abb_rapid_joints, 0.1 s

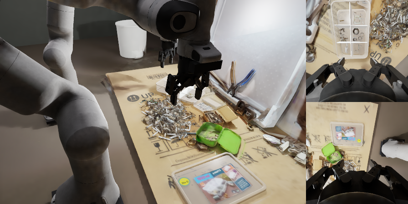R joints 0 -39 0 -153 0 112 45, 329 -303 302, -3 1 -100, -100 1 3, 85. L joints -14 15 12 -117 -4 131 19, 588 278 175, -1 1 -100, -90 -44 0, 85. Camera -20 -766 647, 38 76 -53, 90 -44 0
T_ROB_R: MoveAbsJ [-0.2,-39.4,0.2,-152.7,0.4,111.6,45.3], vmax, fine, tool0;
T_ROB_R: g_MoveTo 85.0;
T_ROB_L: MoveAbsJ [-14.5,14.9,12.3,-116.8,-3.7,130.9,18.5], vmax, fine, tool0;
T_ROB_L: g_MoveTo 85.0;

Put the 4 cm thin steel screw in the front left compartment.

T_ROB_L: MoveAbsJ [-14.4,14.9,12.1,-117.1,-4.1,131.8,18.9], vmax, fine, tool0;
